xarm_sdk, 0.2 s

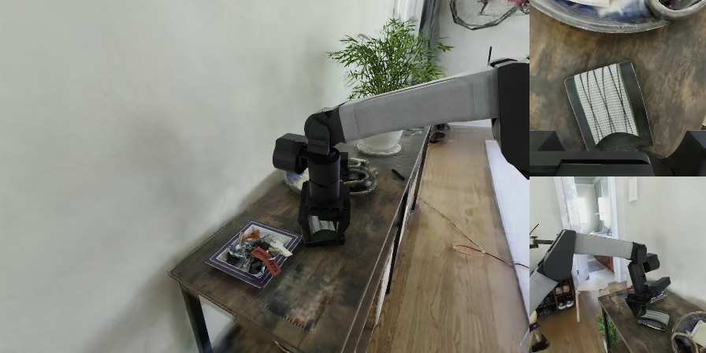R 468 6 26, 8 -30 -95, -94 -33 2, 51. Camera 299 437 393, 53 -73 -43, -83 -56 -7
arm.set_servo_cartesian([468.5, 6.5, 26.4, 178.5, -18.2, -70.4])
arm.set_gripper_position(584)

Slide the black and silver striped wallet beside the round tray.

arm.set_servo_cartesian([466.8, 16.3, 59.4, 182.2, -19.0, -71.7])
arm.set_gripper_position(589)
